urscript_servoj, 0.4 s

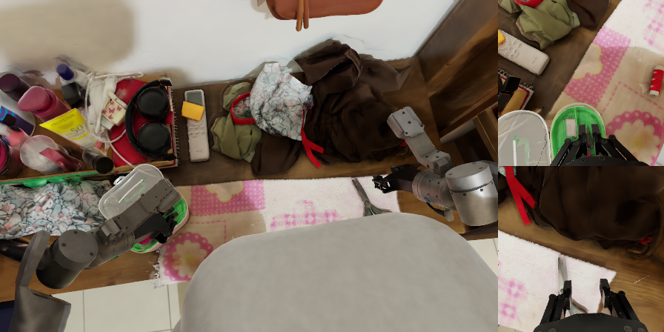R joints -28 73 -12 -133 87 43 -39, 264 -254 89, 34 12 -93, 32 -95 0, 36. L joints 44 45 -9 -133 -3 38 -45, 237 198 91, 32 -48 -82, -84 -54 0, 8. Camera 118 54 896, 24 -3 -97, -12 -99 0
servoj([-0.4965, 1.2688, -0.2142, -2.3189, 1.5246, 0.7583, -0.6782]) # right
rq_move(127) # right
servoj([0.7707, 0.7893, -0.1588, -2.3198, -0.0490, 0.6719, -0.7822]) # left
rq_move(227) # left

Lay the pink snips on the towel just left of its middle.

servoj([0.7417, 0.7839, -0.1200, -2.3005, -0.0409, 0.6760, -0.7699]) # left
rq_move(230) # left
